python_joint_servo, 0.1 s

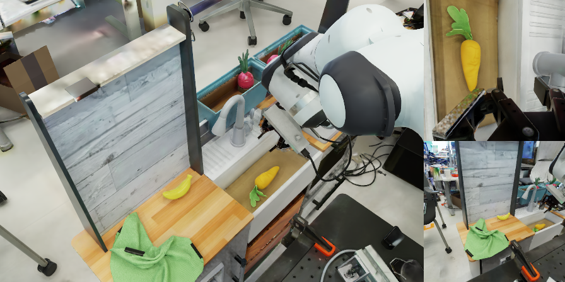R joints -22 62 -10 -89 68 148 -2, 613 -316 54, 38 22 -90, 91 6 40, 44. Camera 182 290 910, 48 -43 -76, -67 -74 0
arm.servo_j([-0.392, 1.080, -0.167, -1.546, 1.188, 2.579, -0.028])
arm.gripper.move(0.044)

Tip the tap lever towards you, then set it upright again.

arm.servo_j([-0.517, 0.998, -0.028, -1.573, 1.408, 2.652, -0.367])
arm.gripper.move(0.039)
